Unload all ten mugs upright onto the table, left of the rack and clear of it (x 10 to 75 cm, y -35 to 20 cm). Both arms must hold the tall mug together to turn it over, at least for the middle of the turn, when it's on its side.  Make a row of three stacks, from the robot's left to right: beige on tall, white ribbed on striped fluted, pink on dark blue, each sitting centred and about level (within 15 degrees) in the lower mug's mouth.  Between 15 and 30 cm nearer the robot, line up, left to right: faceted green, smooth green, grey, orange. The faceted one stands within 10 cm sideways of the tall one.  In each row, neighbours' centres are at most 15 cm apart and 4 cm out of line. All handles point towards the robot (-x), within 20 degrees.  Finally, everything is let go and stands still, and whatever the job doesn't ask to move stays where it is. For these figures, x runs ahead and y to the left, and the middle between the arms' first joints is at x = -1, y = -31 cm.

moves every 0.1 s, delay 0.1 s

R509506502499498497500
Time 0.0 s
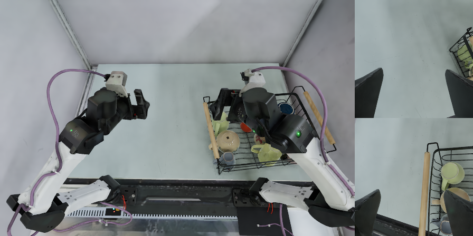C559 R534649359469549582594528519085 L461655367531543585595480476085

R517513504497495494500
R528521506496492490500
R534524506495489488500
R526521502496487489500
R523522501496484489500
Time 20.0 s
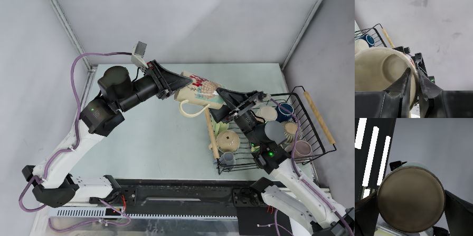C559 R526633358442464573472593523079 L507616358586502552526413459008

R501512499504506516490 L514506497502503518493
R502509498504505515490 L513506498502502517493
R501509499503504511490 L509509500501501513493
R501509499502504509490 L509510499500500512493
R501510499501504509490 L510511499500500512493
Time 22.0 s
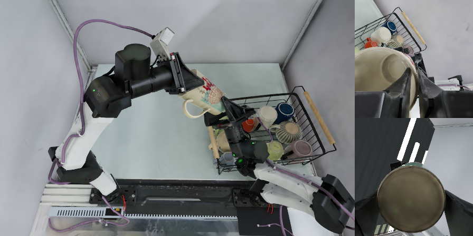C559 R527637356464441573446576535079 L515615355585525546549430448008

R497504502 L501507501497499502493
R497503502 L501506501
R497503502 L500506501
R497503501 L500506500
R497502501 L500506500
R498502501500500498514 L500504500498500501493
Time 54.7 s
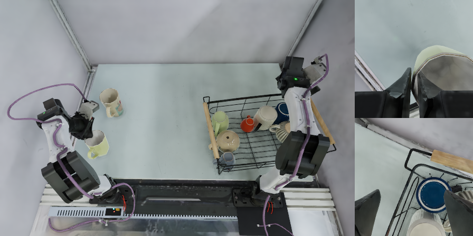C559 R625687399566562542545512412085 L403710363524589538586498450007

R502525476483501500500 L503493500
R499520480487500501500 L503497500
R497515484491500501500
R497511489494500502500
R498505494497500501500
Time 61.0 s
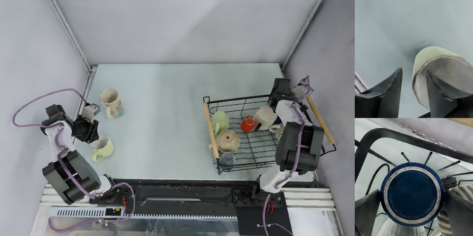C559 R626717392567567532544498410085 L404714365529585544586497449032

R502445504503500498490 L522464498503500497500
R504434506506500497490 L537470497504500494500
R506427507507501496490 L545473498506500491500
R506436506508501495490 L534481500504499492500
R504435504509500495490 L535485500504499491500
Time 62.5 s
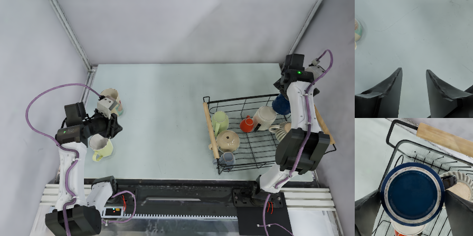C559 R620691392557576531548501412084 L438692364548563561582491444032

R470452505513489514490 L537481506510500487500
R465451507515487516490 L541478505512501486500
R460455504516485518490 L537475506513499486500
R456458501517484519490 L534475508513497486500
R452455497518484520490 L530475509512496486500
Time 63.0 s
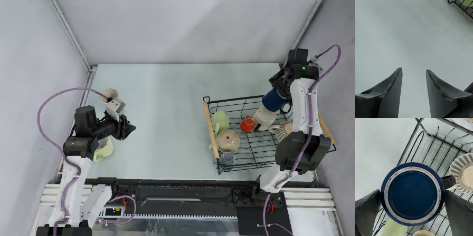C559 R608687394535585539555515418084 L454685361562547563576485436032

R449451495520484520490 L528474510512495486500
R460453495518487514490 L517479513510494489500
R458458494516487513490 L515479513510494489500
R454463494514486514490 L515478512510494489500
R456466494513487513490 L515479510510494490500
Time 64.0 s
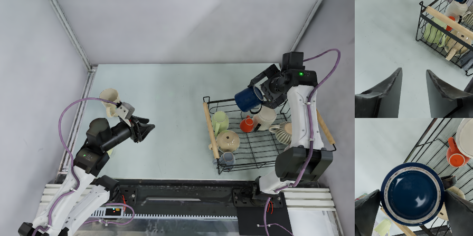C559 R579681390490586550561545435084 L472676357575520563566479428032

R451457483512485516490 L515474507511494487500
R450456480511485516490 L514473507511494486500
R450455478510484517490 L514472506511494485500
R453455477510484516490 L513473506510494485500
R453452474510483517490 L514473505510494485500
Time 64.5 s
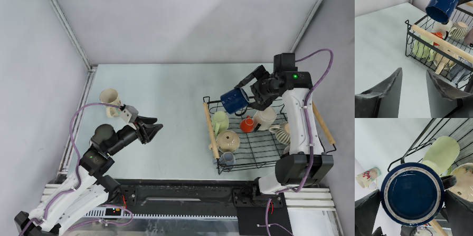C559 R560677385468582547560557443084 L481670354579504561561478424032

R453449473511483518490 L515472505509494484500
R457449474512484517490 L513475505508494485500
R457445471512483518490 L513474504508494484500
R457443469511482520490 L512473503508494484500
R462445471511484518490 L510474503508494485500
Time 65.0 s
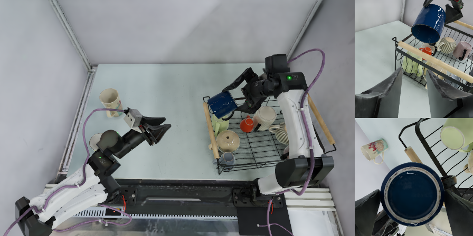C559 R547673379451577540558563449084 L488666352580491559556477420032

R462443469511483519490 L510474503507494485500
R465443468511483519490 L508475503507494485500
R467443468511483519490 L508476502506494485500
R474447472512486516490 L503480504505494488500
R478450474512487515490 L502481506504493489500
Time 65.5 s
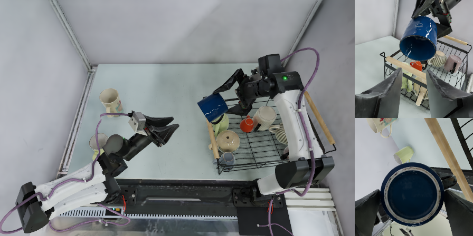C559 R535667372434569529554571455084 L495660349580477556551476417032

R480452475512488514490 L501482508503493491500
R481452475512488514490 L503485508502494492500
R482452475512489514490 L503487508502494493500
R484453476512490513490 L502486508502494493500
R486454477512490513490 L501483506503495493500
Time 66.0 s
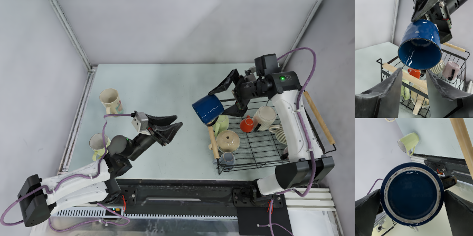C559 R529664368427564523552574457084 L498659350578472556550475417032

R486454477512490513490 L500483507503495493500
R487454477512490513490 L499481506503495493500
R487455478512491512490 L499480506503495493500
R489457479512492511490 L498481505502495493500
R491459481512493510490 L497481505502495494500
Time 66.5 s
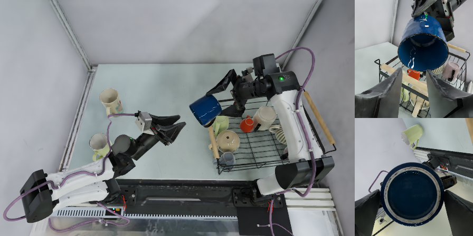C559 R527662366423561520550576459084 L500660350578472556550475417032

R493460482513493510490 L496480505502495494500
R494460483513493509490 L496481505502494494500
R494460483513493509490 L496481505502494494500
R494460483513493509490 L496483505502495494500
R494465484512494509490 L496488505502496496500
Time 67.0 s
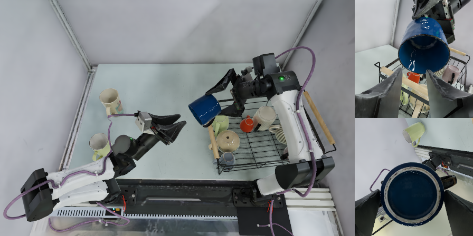C559 R526659365422559520549578461084 L500657350576469557551474418032

R495475486508495507490 L497494503501497498500
R497487493505496504490 L499498502
R498496502502498502490
R499504508 L501502499
R500507509 L502502499
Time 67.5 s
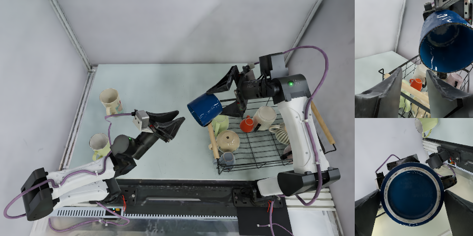C559 R524649360417551521545585471084 L499655352573466559553473420032

R500507508 L502502499
R500505506 L502502499
R501504503 L501502499
R501503501 L501502499
R501503501
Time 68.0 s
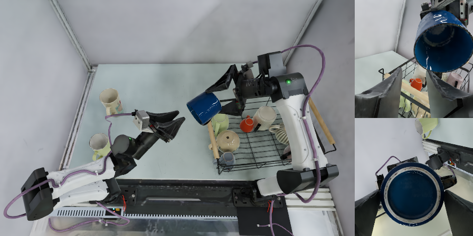C559 R524650362417551521545585471084 L499655352573466559553474420032

R501503501
R501503500
R501503500
R501503500
R501502500
R501502500
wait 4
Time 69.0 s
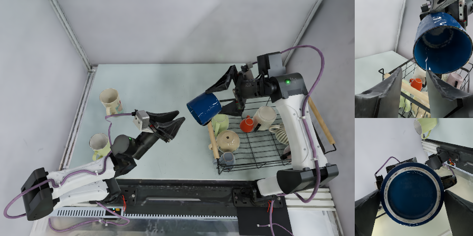C559 R524651362417552520545584470084 L499655352573466559553474420032

hold
hold
L509497507500504500514
L515494513501507500514
L516492513502507500511
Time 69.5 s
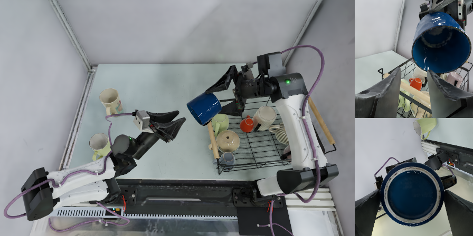C559 R524651362417552521545584470084 L500655352574466558552474419040

L515487514502506498500
L513485508503506497500
L509476507504505494500
L506476508504503494500
L505481508503502495500
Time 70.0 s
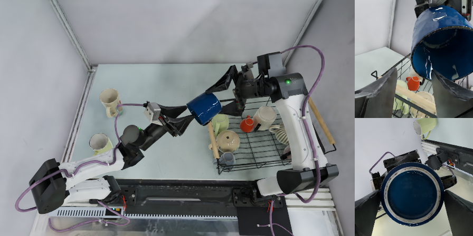C559 R524651362417552521545584470084 L508656357579470553547476415045

L504483507503501495500
L504483507503500495500
L503483508502500495500
L503483508502499495500
L501483506502499495500
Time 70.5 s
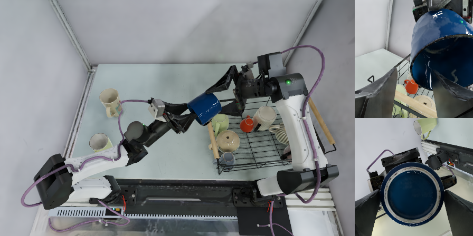C559 R524651362417552521545584470084 L511655358580470551546476414045

L498485505502499495500
L497487504502499495500
L496487503502499495500
L496487503502499495500
L496487503502499496500
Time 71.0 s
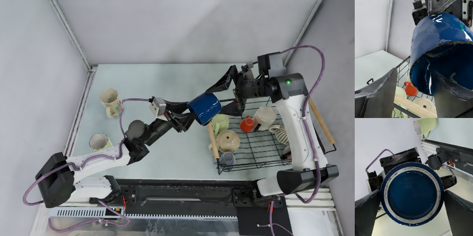C559 R524651362417552521545584470084 L512654359580468551545476414045

L496489503501499496500
L497492503
L498496502
hold
hold
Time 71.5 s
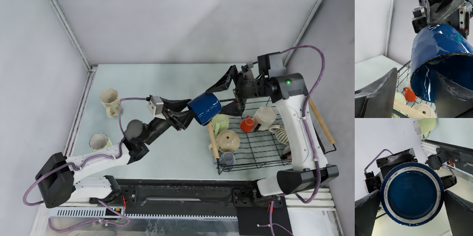C559 R524651362417552521545584470084 L511651359578465551545475414045

hold
hold
L500501501500500501460
L500501501500500501460
L500501501500500501466
L502501498500501501494
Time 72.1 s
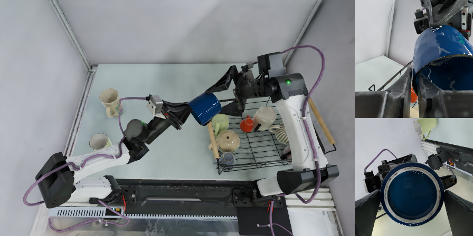C559 R524651361417552521545584470084 L510651360578464552545475414006

L502502498500501501494
L501501498500501501495
L501501499
L502502499
L502502498
L501501499
L501501499
L501501499
L501501499
L501501499
L501501499
L501501499
L501501498
L501501498
L501501498
L501501498
L501501498
L501501498
L501501498
L501501498
L501501498
L501501499
hold
R500500500500500500514
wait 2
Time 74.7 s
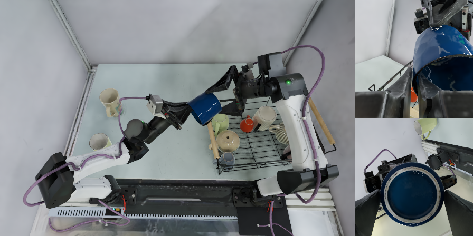C559 R524651361417552521545584470084 L511651360578465552545475414006

hold
R509495507
R518492513
R529498518502499498500 L491505502499498501495
R538504522505498496500 L482509503498497502494
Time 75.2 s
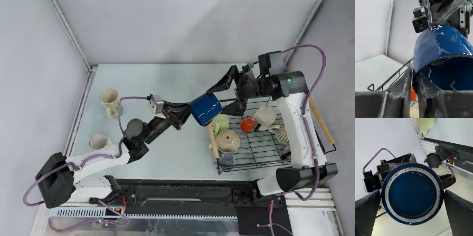C559 R525651361417553519546583469085 L511651360579466551545475414006

R532509514504497495500 L480507503499497501494
R526523502502494492500 L478501518498493500495
R522532495502492489500 L480492533498490499495
R523535494503492487500 L482490541497489499495
R525544496502491485500 L488488547495487501495
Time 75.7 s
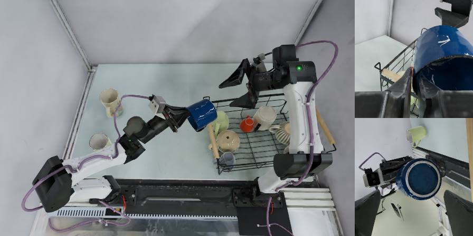C559 R537653369420555523551583480085 L508663363583483553548475416006

R528551496502491482500 L493484548494487502495
R525549496500492483500 L496480540496488500495
R528550494500491481500 L495481543495487501495
R530550493501490480500 L494485546493485503495
R528544492500492482500 L493482543495485501495
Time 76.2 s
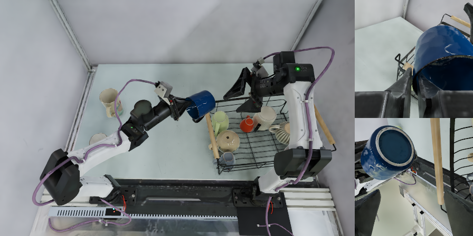C559 R544666369426564520564576493085 L509668377580502560558472424006

R531545491499491480500 L491483547494484502495
R533545489500490479500 L489485550492483503495
R529538489499491482500 L490482545495484502495
R533539487498490481500 L487483549493483503495
R537538486499488480500 L486486549491483504495
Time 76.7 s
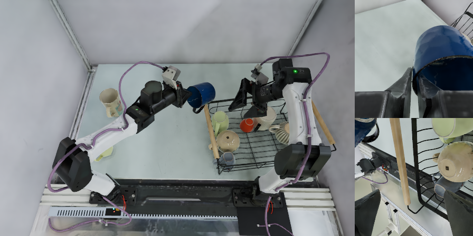C559 R551679367437576516577564504085 L510672390572523565569470434006

R532532487498490483500 L487482543494485502495
R536534484497489481500 L485485544493484502495
R539534483497487480500 L481490542491484504495
R533529484495489483500 L485486537495486502495
R537528482495488482500 L482489537493485504495
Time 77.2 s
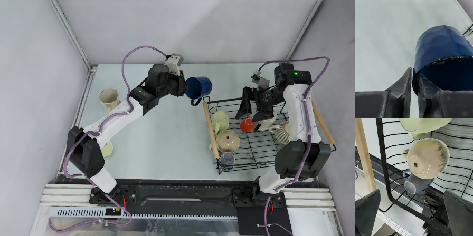C559 R560688365447584513585551516085 L508676401563541565577469445006

R541528481495486480500 L479495534491484506495
R548531478493484478500 L476499533488483508495
R552531477493482477500 L472505532487482509495
R554527476492481477500 L464515524485483511495
R555525475491480477500 L460519519484483513495
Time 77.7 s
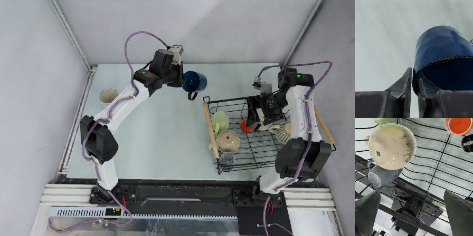C559 R573697362465593508589531532085 L504681411549563560587470460006

R556521474490480477500 L457521515484484513495
R556518473489479478500 L456523512484485514495
R556514473487479478500 L455524508484486514495
R555510473487479479500 L454525506484486515495
R542508476487484484500 L463517505490489511495
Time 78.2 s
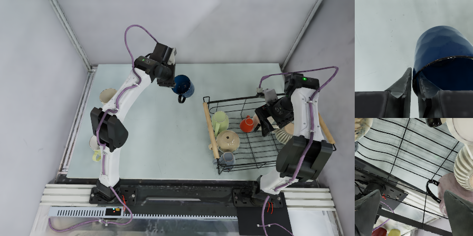C559 R589703358483599502586514549085 L493691413532582547594477476006

R541505475486484485500 L463518503490489512495
R541503475486484484500 L461520501490490512495
R537502475486486486500 L466515504492490511495
R538501475485486486500 L462521504491490512495
R538499475485486486500 L461524502491490512495
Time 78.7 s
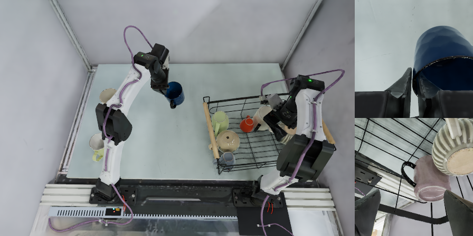C559 R602704354500600496577503564085 L482701410518593531598485486006

R538498475485487486500 L461524500491491512495
R529499478486490489500 L468516502495492510495
R525498479487491491500 L473517502497493509495
R522498480487492492500 L477519502498494509495
R521498479487493492500 L478521502498495509495
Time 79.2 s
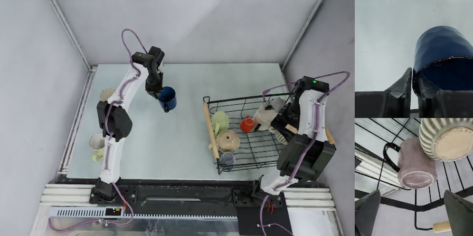C559 R612704351512599492568498574085 L473710408508598518600493494006

R520498479487494492500 L478518504500495508495
R517498480488495493500 L480514508502495507495
R516499480488496494500 L481513509502495506495
R515499481489497494500 L482508510503495506495
R514499481489497494500 L483508510503496506495
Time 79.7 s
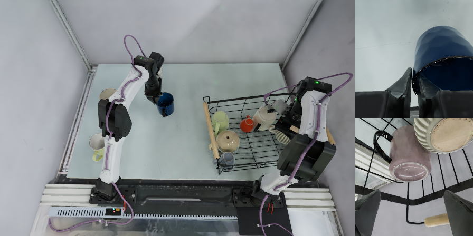C559 R616704350518598490563496578085 L470716406505599512600496495006

R513498481489497494500 L482511508502496507495
R512498481489498495500 L482512506502496507495
R511498481489499495500 L483511507502496506495
R509498481490499496500 L484507508503496506495
R508498482490500496500 L485503509504496506495
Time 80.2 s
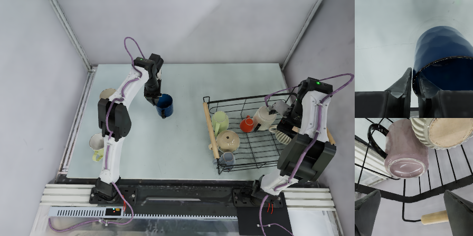C559 R618703349520597489560496580085 L468718406504599510600497496006

R507499482490500497500 L486502509504497506495
R506499482490500497500 L486502508504497505495
R506499482490500497500 L486502508504497505495
R505499483491500497500 L487502507503497505495
R503499486492500498500 L490499506503497504495
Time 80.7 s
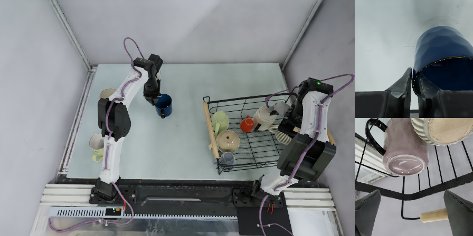C559 R619703348522597488560496580085 L467719407502599511600498497006

R501500490494500499500 L495497504503498502495
R500500494497500500500 L499497502
R500501498 L501497500
L501496499
L502495499
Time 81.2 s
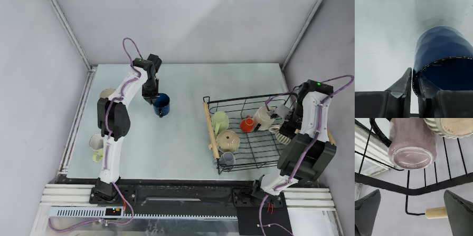C559 R620703344524595482560500580085 L464720409498599514600502500006

L501496499
L501496499
L501496499
L501496499
L501496499
L501496499
L501498499
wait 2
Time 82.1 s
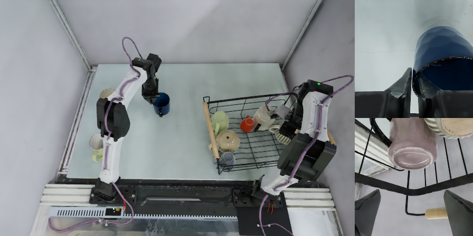C559 R621703344524595481560501580085 L464719409499599515600501500006

hold
R502510499 L500506499499501501495
R505520496 L500512499498501501495
R505528496 L500517499
R504528499 L500521500497501501495
R503524505504499498500 L501521502
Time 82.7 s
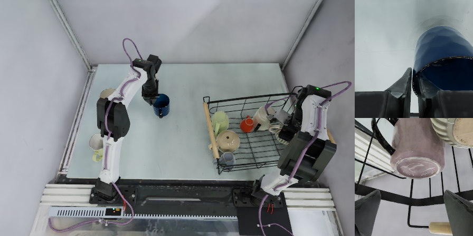C559 R621710341522595478560505580085 L464721408498599513600502500006

R502520507505499498500 L501519504
R503514507505500498500 L501519504
R502511506505500498500 L500519503
R502509505504500498500 L501516503
R501509504503500499500 L500516503
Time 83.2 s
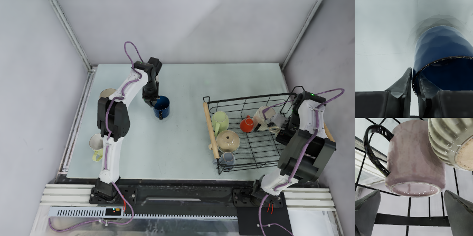C559 R621717342522595479560503580085 L464724407498599512600502500006

R501508504503500499500 L500515503
R500508503 L500515503
R500509502 L500515503
R499509501 L500515502
R499506501 L500513502
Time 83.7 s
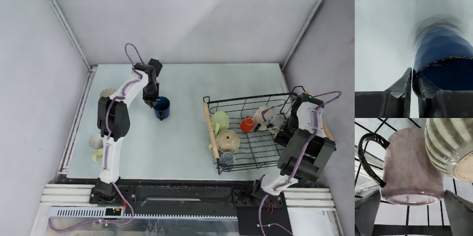C559 R622721343523595481560502580085 L464727408498599513600502500006

R499503501 L500511502
R499502501 L500510502
L500510502
L500510501
L500509501
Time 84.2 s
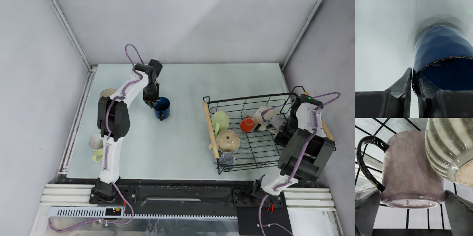C559 R622722343523595481560501580085 L464727408498599513600502500006

L500509500
L500508500
L499508500
L499507499
L499507499
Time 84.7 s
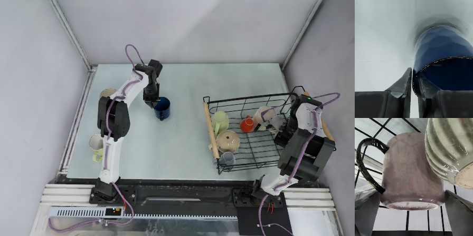C559 R622723343523595481560501580085 L464728408498599514600502500006

L499506499
L499506499
L499506499
L499506499
L499506499
R500499500500500499481 L500504499499500501527
R500499500500500500481 L500503499499500500527
R500499500500500500482 L501501499499500500524
L501494500
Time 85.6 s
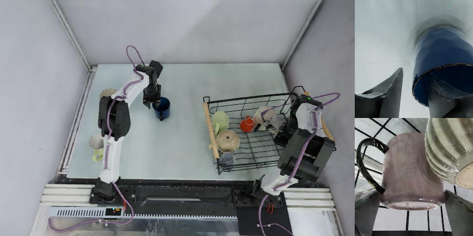C559 R622723343523595481560501580085 L464730408497599512600503499031

L501482500
L501473500
R499486500 L502460500
R498473500500500499490 L502451497501500498500
R492460498 L505455487497498494500
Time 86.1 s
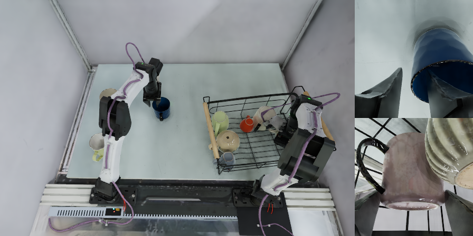C559 R622723343523595481560501580085 L465727410498599514600502499031

R488450497 L509462475493497489500
R483447498501501498490 L512471467490495486500
R480448500502501498490 L515471466490493483500
R486451510507503499490 L516468467491492481500
R492454519511505499490 L517464467492491480500
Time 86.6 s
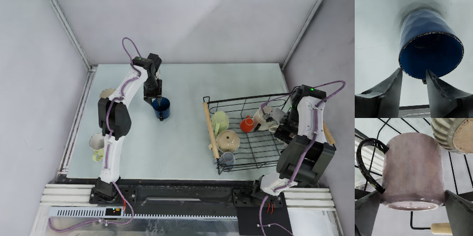C559 R617708344523596484560499580085 L469719405510599506600490501031

R496458527515507501490 L517461469493491480500
R497464533516508502490 L518462471493492481500
R497476529512506503490 L515466476495493484500
R490481532513507505490 L515468476494493484500
R484481534515508507490 L515469474493493483500
